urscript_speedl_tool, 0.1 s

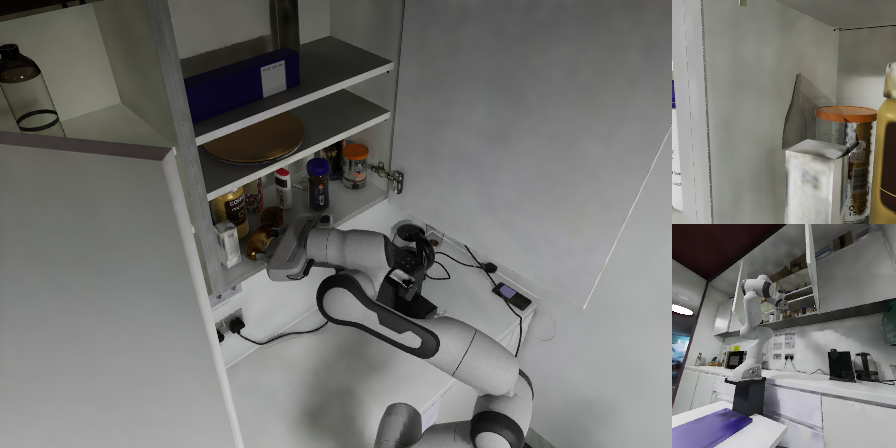R -154 789 867, -95 17 28, 28 -1 96, 66. Camera 1584, 0 64 77, 100 0 0

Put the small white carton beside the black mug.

speedl(in_tool([-0.002, 0.056, 0.053, 0.07, 0.03, -0.01]), a=5)
rq_move(40)
